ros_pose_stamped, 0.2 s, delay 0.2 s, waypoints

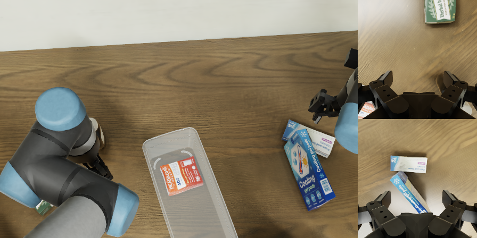R 395 -353 197, 0 0 -100, -42 -91 0, 85. L 387 177 101, 0 0 -100, 79 61 0, 85. Camera 55 8 1038, 41 -3 -91, -8 -100 0
right_pose: {position: {x: 0.3946, y: -0.3533, z: 0.1969}, orientation: {x: 0.976, y: -0.218, z: 0.001, w: 0.002}}
right_gripper: {position: 0.0849}
left_pose: {position: {x: 0.3869, y: 0.1771, z: 0.1009}, orientation: {x: 0.441, y: 0.897, z: 0.000, w: 0.002}}
left_gripper: {position: 0.0849}

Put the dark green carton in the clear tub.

right_pose: {position: {x: 0.3946, y: -0.3535, z: 0.1970}, orientation: {x: 0.976, y: -0.216, z: 0.001, w: 0.002}}
left_pose: {position: {x: 0.3463, y: 0.3054, z: 0.0536}, orientation: {x: 0.396, y: 0.918, z: 0.004, w: 0.001}}
left_gripper: {position: 0.0850}
